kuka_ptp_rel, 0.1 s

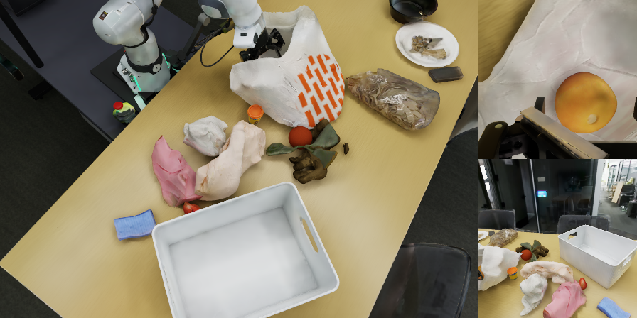R joints 9 -20 27 -161 29 161 30, 379 235 75, 27 22 -94, 32 90 31, 88. Camera 859 -461 1012, -30 34 -89, 75 66 0

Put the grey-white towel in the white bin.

PTP_REL {A1 0.04, A2 -2.46, A3 -0.85, A4 -0.37, A5 -0.69, A6 -2.51, A7 -0.52}
GRIP(88.6)
